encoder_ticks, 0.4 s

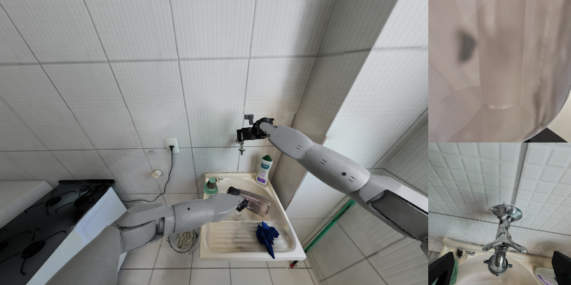R joints -63 -38 56 96 -102 -45 -56, 766 -115 435, 77 14 -62, 17 -98 0, 89. L joints 56 21 -94 -80 -40 51 39, 663 -35 52, 75 3 -66, -60 46 -66, 32. Torso joints -153. Base. Camera 149 61 779, 85 1 -53, 0 -100 -2
1328,1613,2682,3136,885,1538,1416,89,2685,2291,981,1137,1590,2623,2492,32,-153,0,0,2048

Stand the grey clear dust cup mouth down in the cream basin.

1328,1613,2682,3136,885,1538,1416,89,2676,2300,991,1132,1417,2541,2475,0,-153,0,0,2048
